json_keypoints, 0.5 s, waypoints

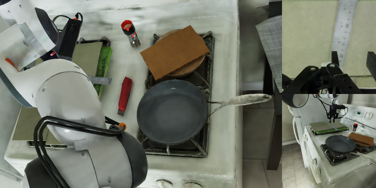R 709 221 110, -2 3 -100, -98 19 2, 43. Camera 109 -230 901, 50 22 -84, -5 -96 -28
{"arm": {"points": [711.5, 217.0, 230.0, 740.4, 214.7, 109.4, 678.4, 226.4, 110.8]}}

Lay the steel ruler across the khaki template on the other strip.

{"arm": {"points": [718.7, 218.2, 187.8, 749.3, 208.2, 68.0, 689.3, 227.0, 67.6]}}
